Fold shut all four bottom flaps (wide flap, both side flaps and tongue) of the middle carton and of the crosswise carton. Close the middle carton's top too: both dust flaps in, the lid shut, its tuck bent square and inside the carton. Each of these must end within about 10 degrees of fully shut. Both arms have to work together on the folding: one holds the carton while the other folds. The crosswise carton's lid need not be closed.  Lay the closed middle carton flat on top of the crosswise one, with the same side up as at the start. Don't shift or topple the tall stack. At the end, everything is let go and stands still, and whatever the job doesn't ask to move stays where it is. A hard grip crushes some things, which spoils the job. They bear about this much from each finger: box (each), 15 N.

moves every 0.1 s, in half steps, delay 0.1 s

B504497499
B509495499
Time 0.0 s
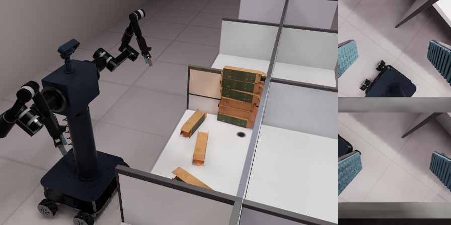C534 R373763553528596489528481406086 L465761783531594486530477408086 E500530

B513493499
B516491498
B517491498
B517491498
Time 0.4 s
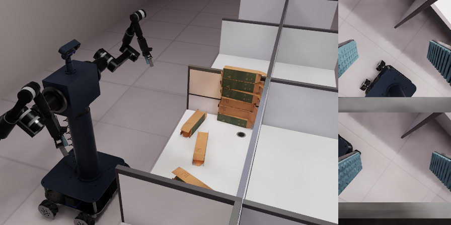C534 R375763551528596489528481406086 L468761780531594486530477407086 E500530

B517491497
B517491497
B517491498
B517490498
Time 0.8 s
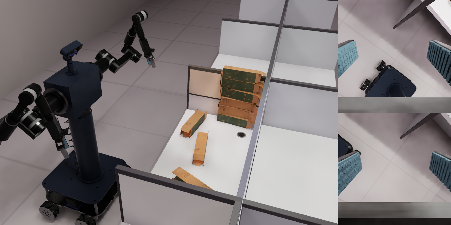C534 R378763547527596489528481406086 L471761776531594486530477407086 E500530

B517490498
B517490497
B517491497
B517491497
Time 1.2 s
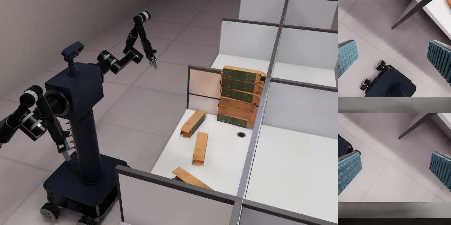C534 R380763543527596489528481406086 L475761771530594486529477407086 E500530

B517491497
B517491498
B517491498
B517491498
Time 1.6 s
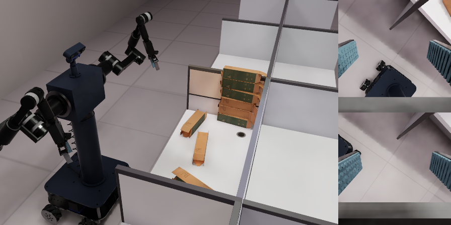C534 R383763539527596489527481406086 L479761767530594486529477407086 E500530

B517491498
B517491498
B517490497
B517490497
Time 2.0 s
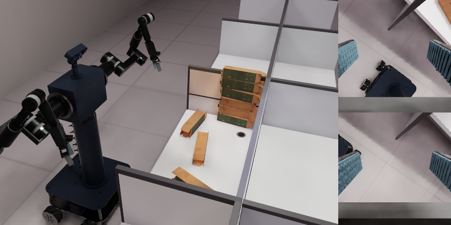C534 R386763535527596489527481405086 L482761762530594486529477407086 E500530

B517490497
B517491497
B517491498
B517491498
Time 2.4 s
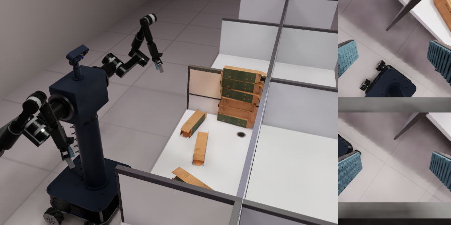C534 R388763530527596489526481405086 L486761758530594486528477407086 E500530

B517491498
B517491498
B517491497
B517491497
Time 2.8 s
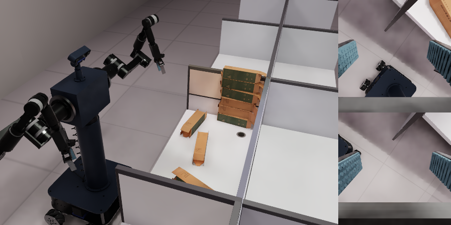C534 R391763526527596489526481405086 L489761753530594486528477407086 E500530

B517491498
B517490498
B517490497
B517490497
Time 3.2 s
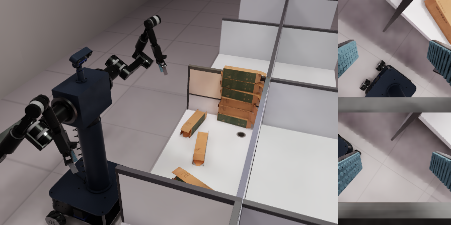C534 R393763522527596489526481405086 L493761749530594485527477407086 E500530

B517491497
B517491498
B517491498
B517491498
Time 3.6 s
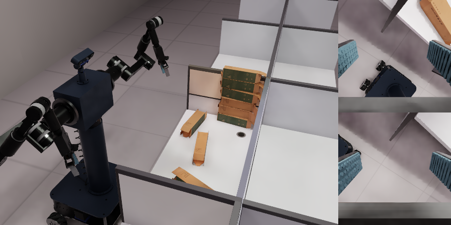C534 R396763518527596488525481405086 L496761744530594485527477406086 E500530

B517491498
B517491497
B517491497
B517491497
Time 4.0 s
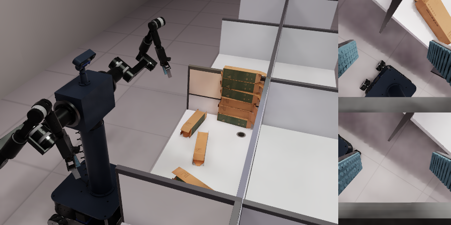C534 R398763514527596488525481405086 L500761740530594485526477406086 E500530

B517491497
B517491498
B517491498
B517490498
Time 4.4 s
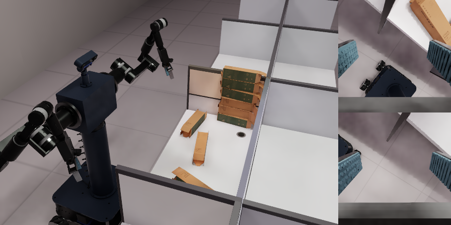C534 R401763510527596488524481405086 L503761735530594485526477406086 E500530

B517490498
B517490497
B517491497
B517491497
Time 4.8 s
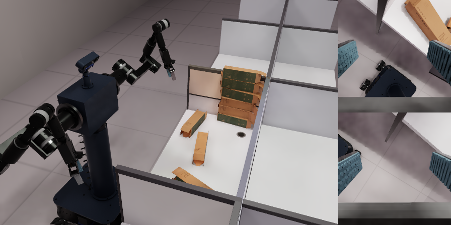C534 R403763506527596488524481405086 L507761730530594485526477406086 E500530

B517491498
B517491498
B517491498
B517491498
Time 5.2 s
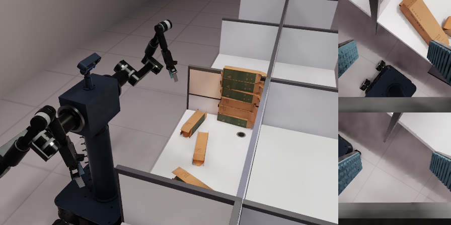C534 R405763502527596488523481405086 L510761726530594485525477406086 E500530

B517491497
B517491497
B517491497
B517491498
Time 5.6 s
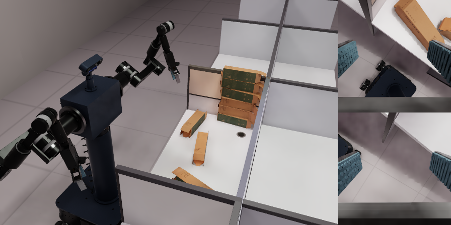C534 R408763498527596488523481404086 L513761721530594485525477406086 E500530

B517490498
B517490498
B517490498
B517491497
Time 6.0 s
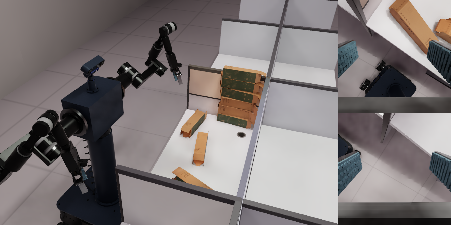C534 R410763494527596488523481404086 L517761717530594485524477406086 E500530

B517491497
B517491497
B517491498
B517491498
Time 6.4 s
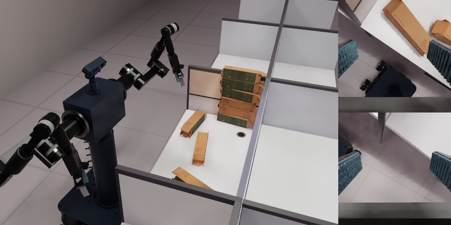C534 R413763489527596488522481404086 L520761712530594484524477406086 E500530

B517491498
B517491497
B517491497
B517491497
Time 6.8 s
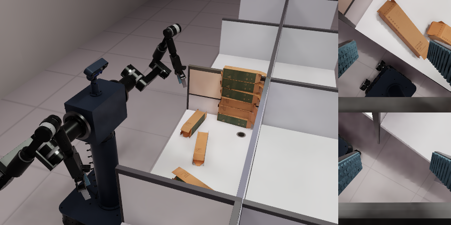C534 R415763485527596488522481404086 L523761708530594484524477406086 E500530

B517491498
B517491498
B517491498
B517490498
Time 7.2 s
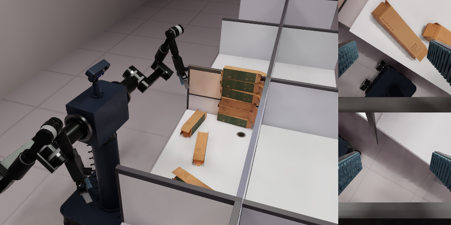C534 R417763481527596487521481404086 L527761703529594484523477406086 E500530

B517490497
B517490497
B517491497
B517491497
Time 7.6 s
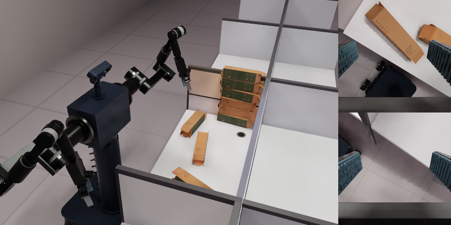C534 R420763477527596487521481404086 L530761698529594484523477405086 E500530

B517491498
B517491498
B517491498
B517491497
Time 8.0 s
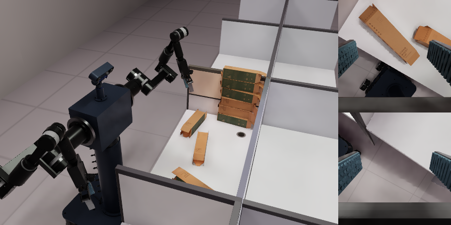C534 R422763473527596487520481404086 L533761693529594484522477405086 E500530

B513493498
B508496499
hold
hold
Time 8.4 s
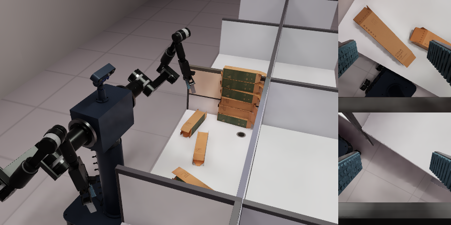C534 R424763470527596487520481404086 L536761690529594484522477405086 E501531

hold
hold
E617562
E617562
E575525
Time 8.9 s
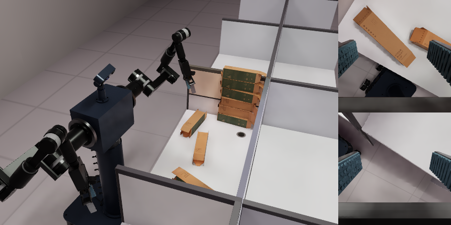C534 R424763470527596487520481404086 L536761690529594484522477405086 E510538

E520502
hold
hold
B498502500
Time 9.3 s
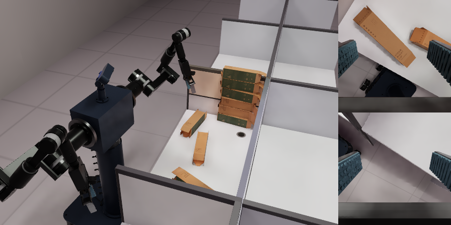C534 R424763470527596487520481404086 L536761690529594484522477405086 E523542

B494506500
B491509501
B491508501
B494506501
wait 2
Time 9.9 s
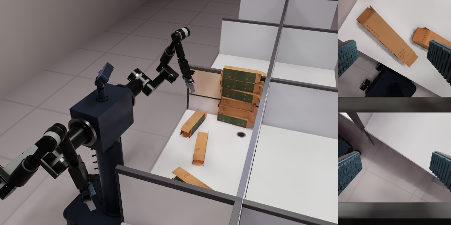C534 R423763472527596487520481404086 L535761693529594484522477405086 E523542

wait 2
B495500505
B492500511
B489500515
B488500518
B487500520
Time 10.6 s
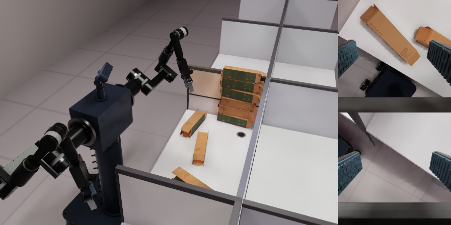C534 R424763473527596488522481404086 L532761696530594484524477406086 E523542

B491500515
B494500509
B497501505
hold
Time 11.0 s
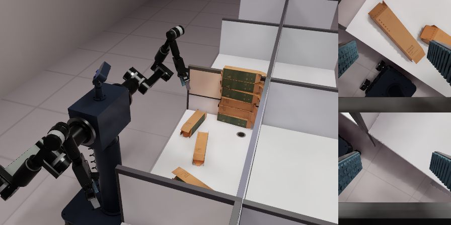C534 R426763475527596488524481405086 L528761700530594485526477406086 E523542

hold
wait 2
L506508482500492502500
L509514462500486504500
L517526434500476508500
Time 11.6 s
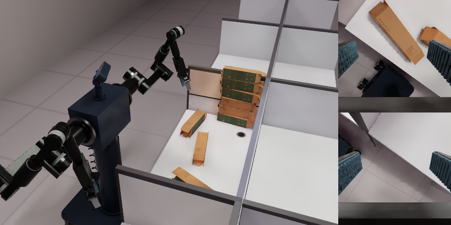C534 R426763475527596488525481405086 L529762699530594486532477408086 E523542

L521534412500466512500
L523538402500466514500
L523538402500466514500
L523540402500466512500
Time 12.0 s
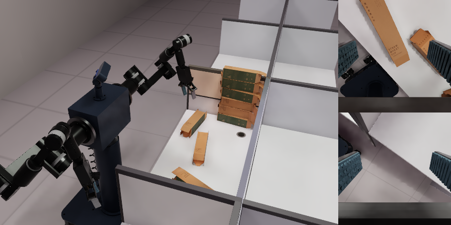C534 R426763475527596488525481405086 L533768681524597492556479420086 E523542

L523540402500466512500
L523540406500466512500
L523540408500468512500
L521540410500468512500
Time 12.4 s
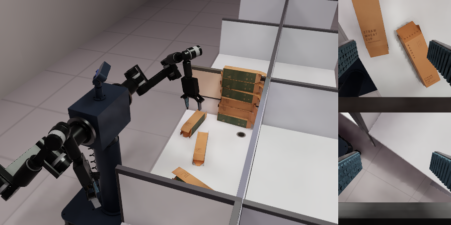C534 R426763475527596488525481405086 L538776661516599497578485439086 E523542

L519542410500468512500
L519542414500470512500
L519544416500470512500
L519544416500470512500
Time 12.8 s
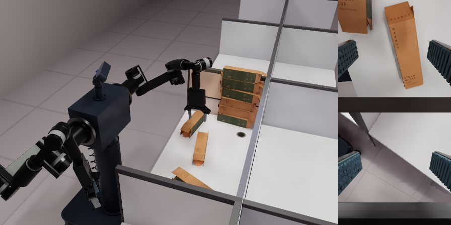C534 R426763475527596488525481405086 L543785642508600499591493460086 E523542

L519544416500470510500
L513534436500476508500
L507524456500484506500
L504512478500492502500
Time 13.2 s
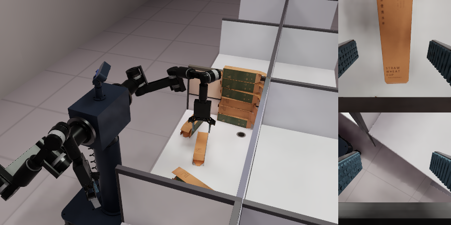C534 R426763475527596488525481405086 L547792627501600499598499479086 E523542

L500504492
hold
hold
L500514500
L500528500
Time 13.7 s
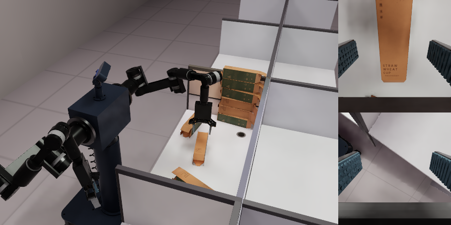C534 R426763475527596488525481405086 L547794625501600500598499481086 E523542

L500550500
L500566498
L500566500
L500562500
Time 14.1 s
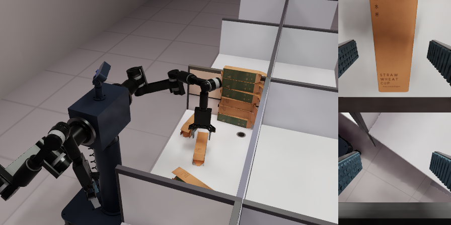C534 R426763475527596488525481405086 L547805625501600500598499481086 E523542

L500558500
L500556500
L500542502
L500530502
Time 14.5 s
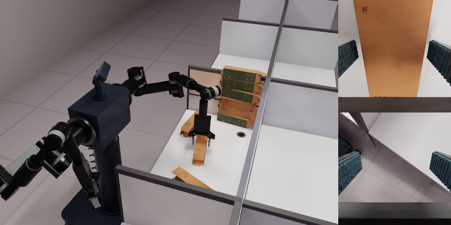C534 R426763475527596488525481405086 L547817625500600500598500481086 E523542

L500514500
L500504500
L500502500500502500495
L500500500500502500495
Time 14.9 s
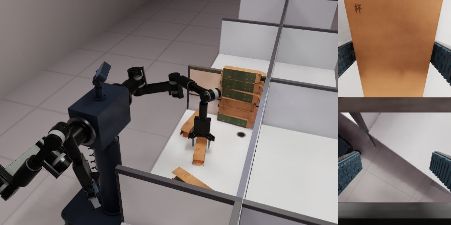C534 R426763475527596488525481405086 L547819625501600500598499481085 E523542

L500500500500500500495
L500500500500500500495
L500500500500500500495
L500500500500500500495
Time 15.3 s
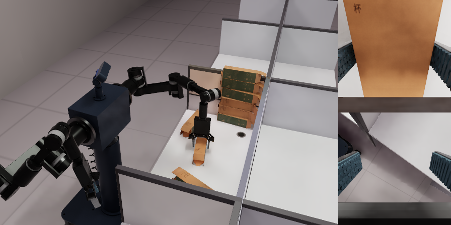C534 R426763475527596488525481405086 L547819625501600500598499480078 E523542

L500500500500500500495
L500500500500500500495
L500500500500500500495
L500500500500500500495
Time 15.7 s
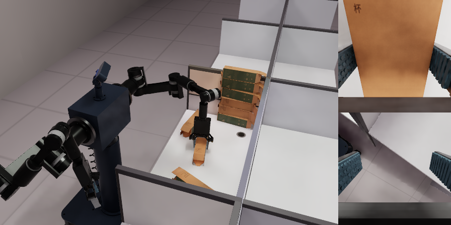C534 R426763475527596488525481405086 L547819625501600500598499480070 E523542

L500500500500500500495
L500500500500500500495
L500500500500500500495
L500502500500500500495
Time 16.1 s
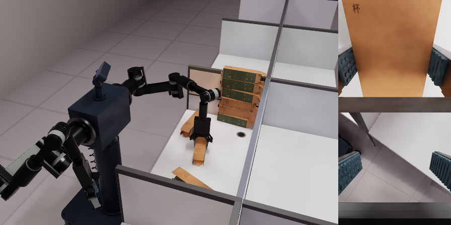C534 R426763475527596488525481405086 L547819625501600500598499480063 E523542

L500502500500500500495
L500500500500500500495
L500500500500500500495
L500500500500500500495
